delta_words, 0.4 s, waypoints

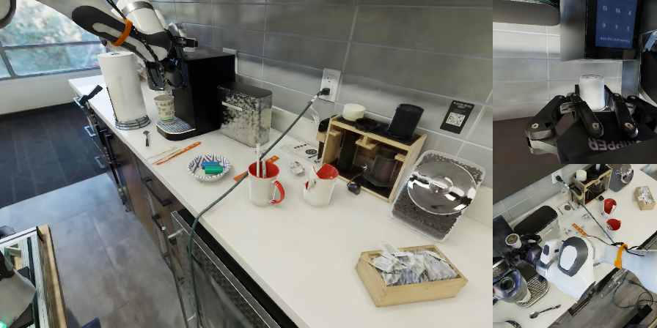R -214 131 1067, 56 18 81, -82 0 57, 44. Camera 515, 1 54 84, 100 -1 0

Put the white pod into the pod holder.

R left 88 down 2 near 76 cw 1 close 1
